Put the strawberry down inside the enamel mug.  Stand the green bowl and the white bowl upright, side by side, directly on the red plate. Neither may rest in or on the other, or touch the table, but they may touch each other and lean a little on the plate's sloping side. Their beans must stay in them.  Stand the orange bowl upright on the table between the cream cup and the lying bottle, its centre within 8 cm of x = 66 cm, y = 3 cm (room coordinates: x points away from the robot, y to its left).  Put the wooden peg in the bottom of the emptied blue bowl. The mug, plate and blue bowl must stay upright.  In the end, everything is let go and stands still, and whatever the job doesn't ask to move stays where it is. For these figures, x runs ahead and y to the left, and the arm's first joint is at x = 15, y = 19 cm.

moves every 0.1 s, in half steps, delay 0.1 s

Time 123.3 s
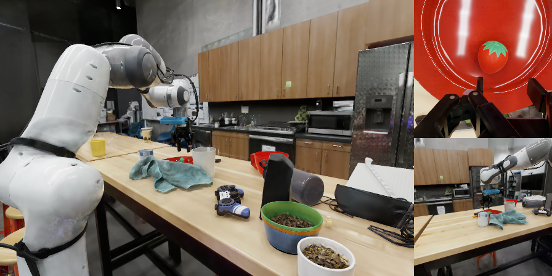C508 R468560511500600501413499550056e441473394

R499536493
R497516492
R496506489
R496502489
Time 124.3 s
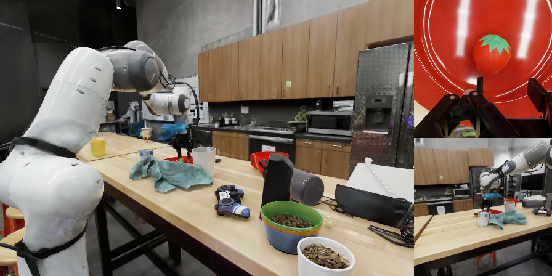C508 R468567511499600500413499550056e442475396

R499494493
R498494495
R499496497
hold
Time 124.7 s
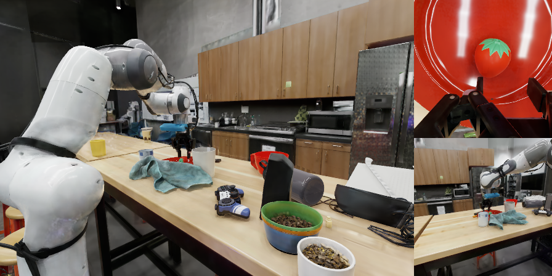C508 R468566510500600500414500551056e441474395

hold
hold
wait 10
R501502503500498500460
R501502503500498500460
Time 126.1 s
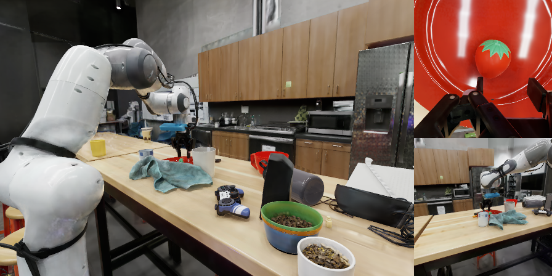C508 R468566510500600500414500551054e441474395

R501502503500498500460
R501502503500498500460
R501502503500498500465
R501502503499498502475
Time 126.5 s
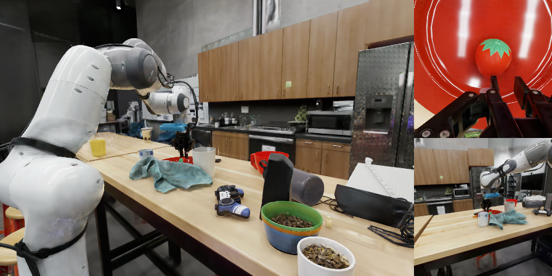C508 R468566510500600500414500551021e441474395

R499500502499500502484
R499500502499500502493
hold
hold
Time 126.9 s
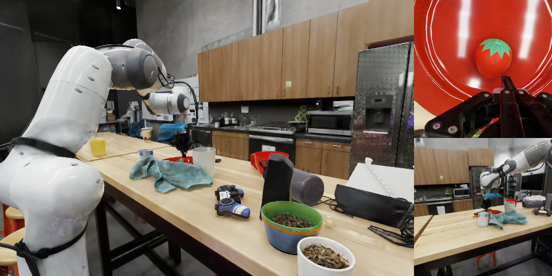C508 R468566510500600500414500551000e441474395

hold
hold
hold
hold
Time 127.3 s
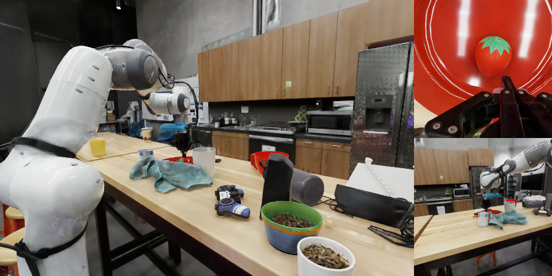C508 R468566510500600500414500551000e441474395

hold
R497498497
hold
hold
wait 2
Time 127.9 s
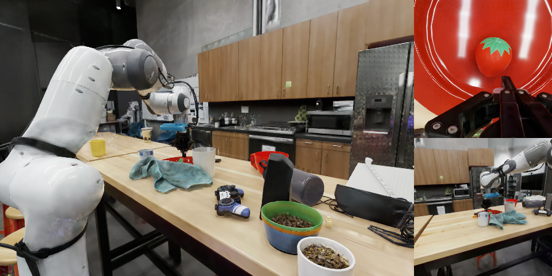C508 R468566510500600500414500551000e441474395

hold
R500486500500500500540
R501474498500500500540
R500462489500500500540
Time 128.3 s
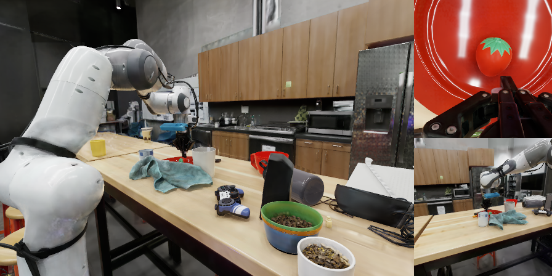C508 R468566510500600499414500551007e441474395

R500456480500500500540
R497462463500500500536
R494472449502500501527
R492494444502500501519
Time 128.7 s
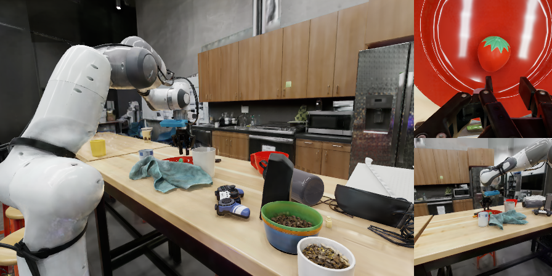C508 R469561509500600499414500550046e441473394

R492514439500500500510
R494528451
R496536465
R497530477
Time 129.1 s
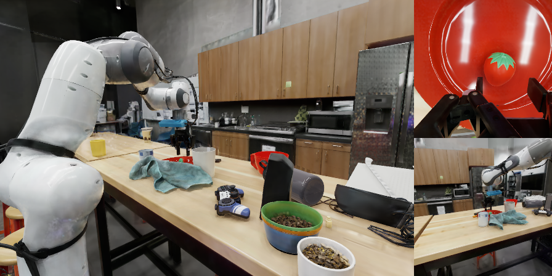C508 R468563504499600497413501550057e440471391

R499522482505500498500
R502510486505502498500
R503502488505502498500
R502498490505502498500
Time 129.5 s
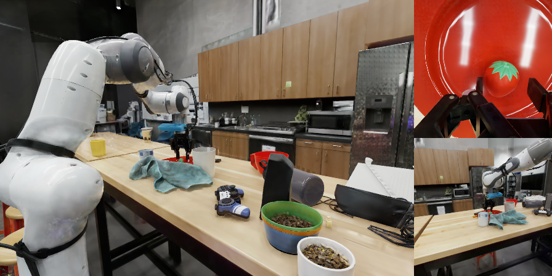C508 R467566502499600497413501550057e440471391

R502498490505502498500
R502498490505502498500
R502498490505502498500
R500498489
R499498488
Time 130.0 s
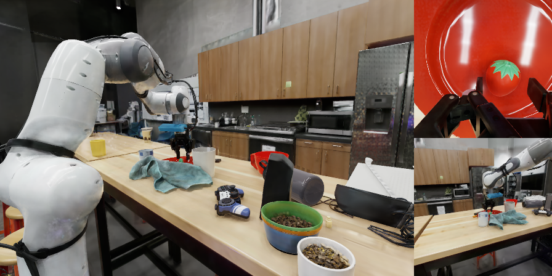C508 R468566502499600498414500550057e440470390

R497498492
R497498497
hold
hold
